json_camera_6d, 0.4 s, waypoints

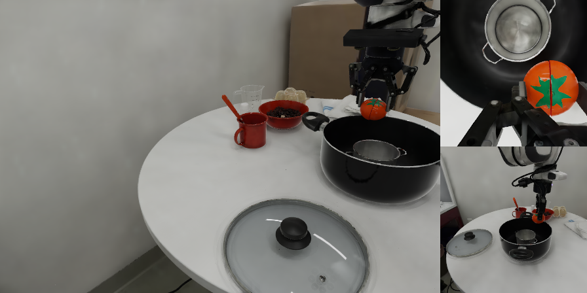R 367 -98 680, 4 91 41, -74 -25 63, 54. Camera 418, -7 -87 -49
{"arm": {"position": [0.367, -0.098, 0.680], "rotation": [-0.673, 0.328, -0.663, -0.739, -0.252, 0.625], "gripper": 0.054}}

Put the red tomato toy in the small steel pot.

{"arm": {"position": [0.355, -0.045, 0.637], "rotation": [-0.663, 0.393, -0.637, -0.746, -0.278, 0.606], "gripper": 0.014}}
